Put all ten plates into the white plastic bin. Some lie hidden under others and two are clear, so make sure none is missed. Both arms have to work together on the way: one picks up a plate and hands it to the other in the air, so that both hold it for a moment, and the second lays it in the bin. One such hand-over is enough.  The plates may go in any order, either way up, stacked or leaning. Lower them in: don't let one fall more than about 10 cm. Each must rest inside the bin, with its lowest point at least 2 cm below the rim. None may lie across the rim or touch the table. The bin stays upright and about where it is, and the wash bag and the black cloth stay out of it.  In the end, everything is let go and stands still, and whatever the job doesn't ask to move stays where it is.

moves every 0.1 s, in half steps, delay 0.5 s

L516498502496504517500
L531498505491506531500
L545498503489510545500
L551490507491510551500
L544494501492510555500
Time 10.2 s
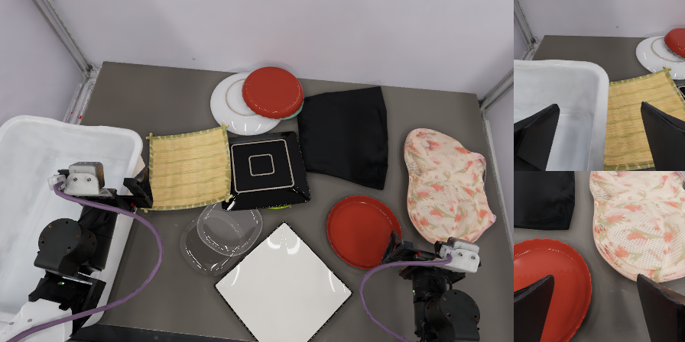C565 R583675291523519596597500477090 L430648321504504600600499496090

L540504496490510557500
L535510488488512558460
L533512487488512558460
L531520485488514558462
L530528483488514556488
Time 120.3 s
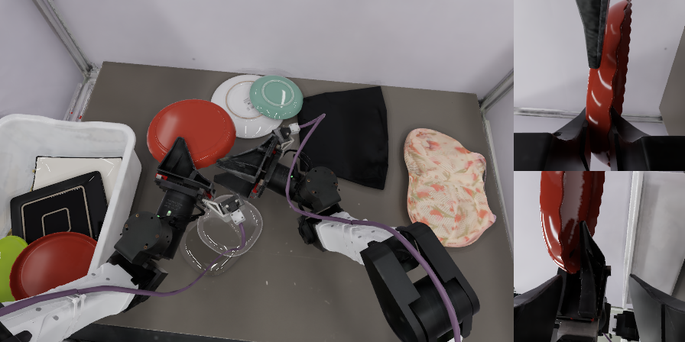C565 R481646317410484541483599503072 L464634327533492594501600509015

R554530597471550493500 L417522491474498505490
R555534603471554491500 L429540489466500505490
R555532607471554489500 L431550489464502506490
R558526611473556489500 L430550487462500504490
R560526610473556491500 L430552485462500504490
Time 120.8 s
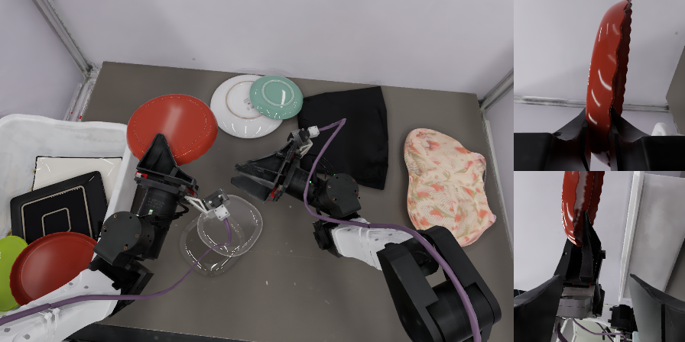C565 R488645316411483543485598508072 L453629326527490596501599510015

R563528608473558489492 L429550479462500502490
R565532604471558489492 L431544477464500500490
R567536602471558489494 L433538477466500498490
R571538601471558489500 L433536477465500496490
R573542599471558489500 L433532479465500494490
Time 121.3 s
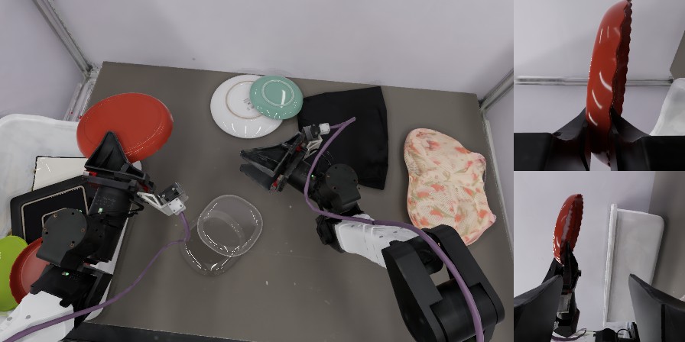C565 R491651327419492559497600509072 L434625324520497598499600503015

R574546597469558489500 L435526479467500493490
R578556594467558487500 L442540488465502494490
R580566592465558488500 L449558495463504494490
R582574588465558488500 L454572503463504494490
R585590588462560486500 L461586514463506492490
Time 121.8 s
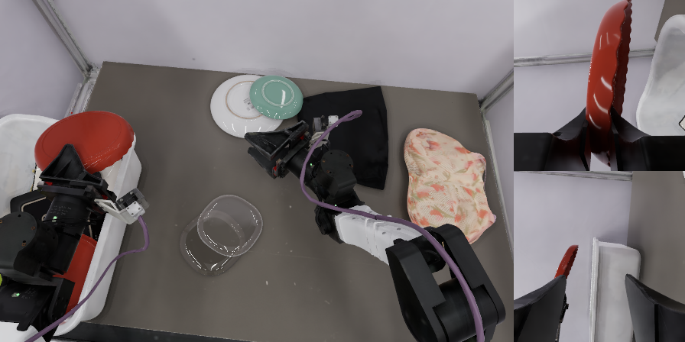C565 R495654340433502574510599506065 L414628319511512599498599488015

R589606585460560486500 L468590519467506493490
R589608579458558486500 L476578523471506493490
R594616577458560486500 L488568519481508496490
R598618576458564486500 L499556514492508497490
R591604559465556490500 L505532512500508498490
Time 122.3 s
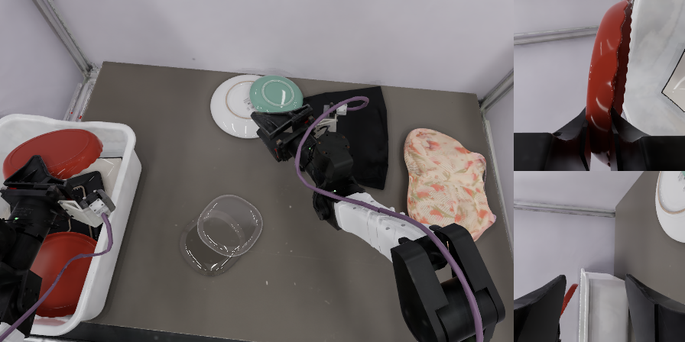C565 R499654350447509585520598502065 L401634317505526596501596474015

R585598545467550493500 L509530505500508496490
R587598541467550493500 L508536501482506498540
R590596549467554491500 L508544499464506498540
R590592551469554491500 L508554497448504499540
R589594541467552491500 L504558496438502500521
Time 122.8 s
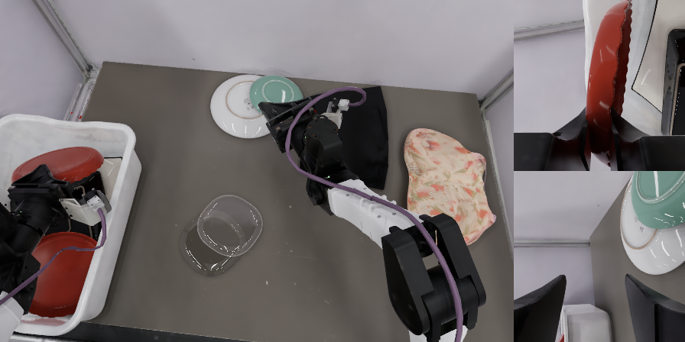C565 R504664363468523592531594487065 L395648320505539592503592461015

R585588529469550493500 L509560487432502501517
R583582526471548495500 L510564477426500500510
R576574520474546497500 L509560469424500500500
R572568517476544498500 L508554465422498500500
R568564511478540500500 L506530441436500499500
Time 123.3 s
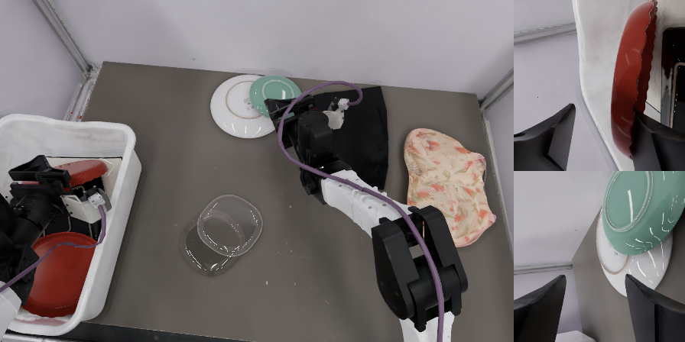C565 R508670369480531593535591477065 L395649321505546588501589454058

R565560505480538502500 L506506419451500497500
R563556504482534504500 L506490405463500496500
R561554504483534506500 L508464407473500495500
R559552504484532506500 L503444417479500496500
R557552504484532506500 L504444425481500496500
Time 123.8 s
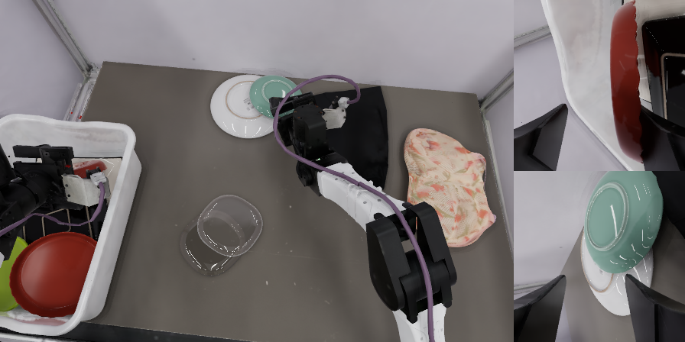C565 R511674373491537592538587469065 L395651325503571571498571429072

R551546503486530505500 L508470437479502494500
R545532503489526507500 L513484446479502490500
R535512504495522507500 L514490456477502490500
R521496506501514506500 L514486462479502490500
R507488505503508506500 L515486468481502490500
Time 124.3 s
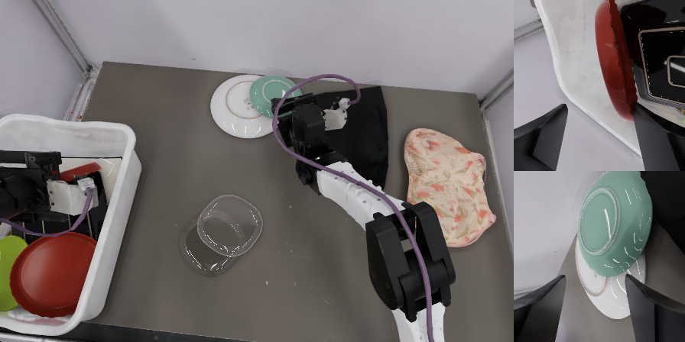C565 R513677373494540591538586465065 L394642315502577564497564423072

R498490502 L515498470481502490500
R496490502 L513508471479502488500
R494494501 L513516472481502488500
R494494501 L512516477481502488500
R496494500 L514514478481502488500
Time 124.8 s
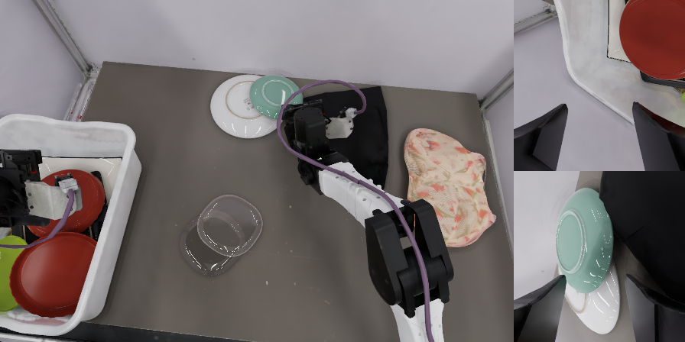C565 R519683373504546589532584455065 L393631310500577563497563423072

R496496498 L514508480483502488500
R496496498 L514504482483502490500
R496496498 L514512480483502490500
R496496500 L514520482483502488500
R496496500 L514526482483502488500
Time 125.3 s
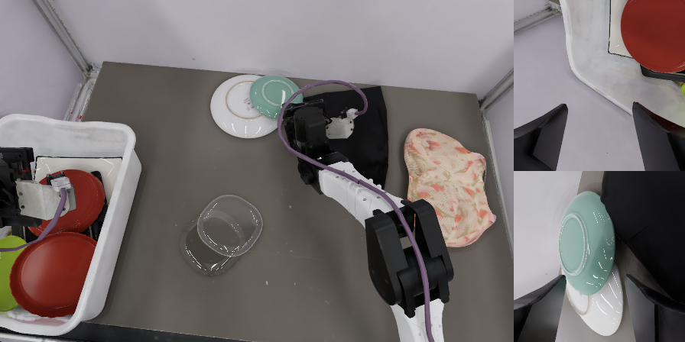C565 R519682373505545589530584455065 L393628309500578562497562422072

R496496500 L514528482483502490500
R498496500 L514526482483502490500
R498496500 L514526482483502490500
L514524484485502490500
R498496500 L513516487489502491500
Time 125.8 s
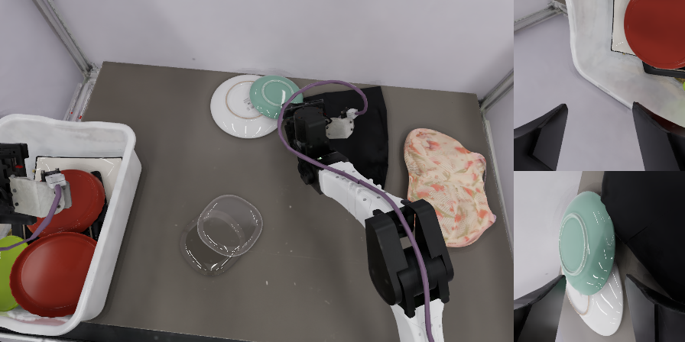C565 R519682373505545589530584455065 L393625309500578562497562422072

L509510487493502495500
L505504491
L502502496
hold
hold
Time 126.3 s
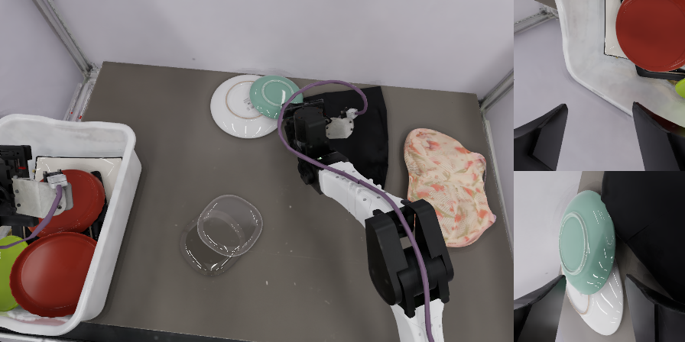C565 R519682373505545589530584455065 L394627308503581558498559419072

hold
hold
hold
hold
R498504504
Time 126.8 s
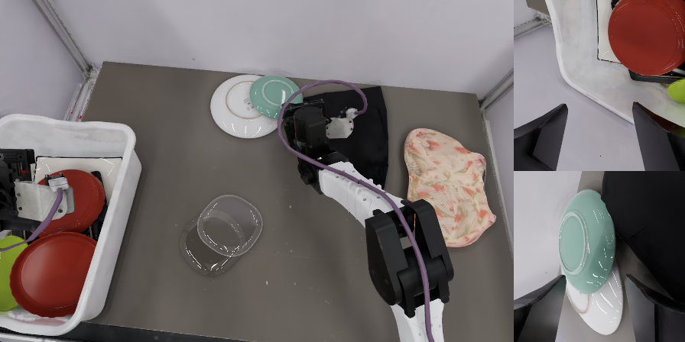C565 R519682373504546589530584455065 L395629306505583556499556417072

R497512508502500500500
R495514511
R495516513
R495526511
R497536508
R495542511
R495542513
R493540515494500497500
R495542513492500497500
R497548506489500495500
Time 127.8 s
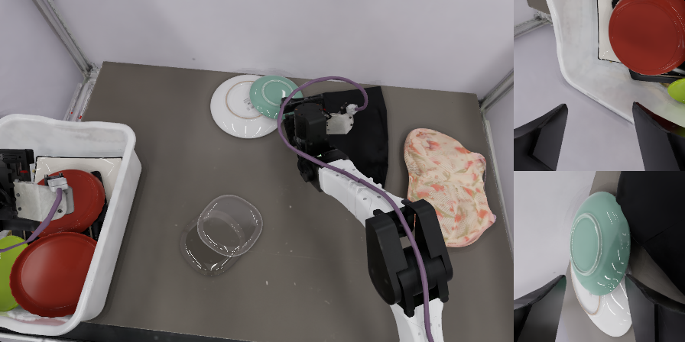C565 R518679375504542591530586459065 L395628306505582557499557418072

R498550504489500495500
R498552502487500495500
R500552500487500495500
R500552500487500495500
R500550498485500495500
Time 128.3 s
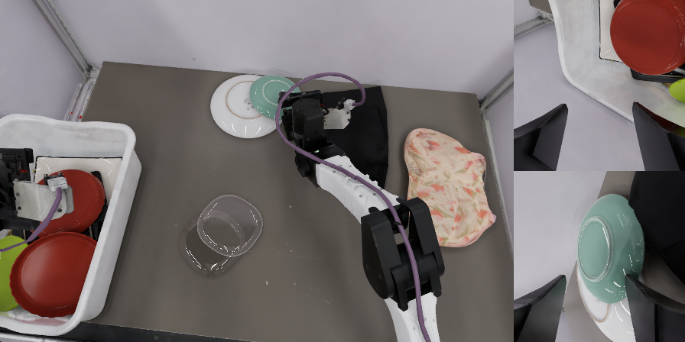C565 R517678380503539592529588461065 L395628307505582557498557418072

R500550496485500495500
R501552494485500495500
R501554492487500495500
R503554492487500495500
R501552492487500495500
